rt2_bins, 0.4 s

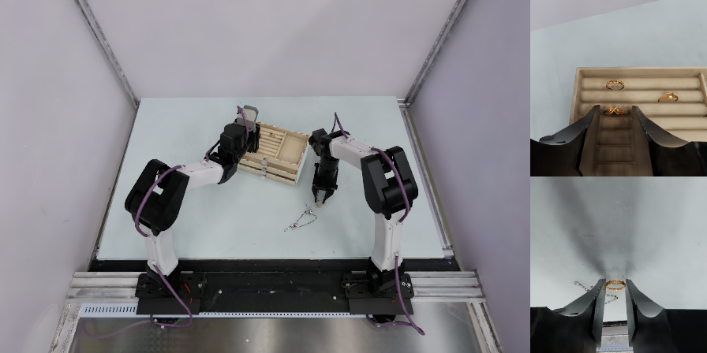R 288 -163 18, -9 1 -100, -24 -97 1, 20. L 477 64 137, 90 -34 -27, -35 -93 1, 32. Camera -181 14 952, 51 1 -86, 0 -100 -1

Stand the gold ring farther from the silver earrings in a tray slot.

0 134 131 143 132 120 128 226 129 127 130 127 126 128 160
